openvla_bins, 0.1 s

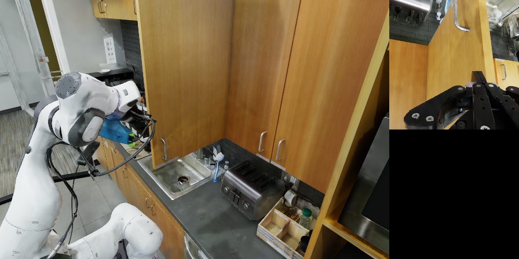R -174 -36 839, 34 19 92, -89 -25 38, 0. Camera 1096, 0 -89 -46

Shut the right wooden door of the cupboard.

139 130 132 128 123 127 0
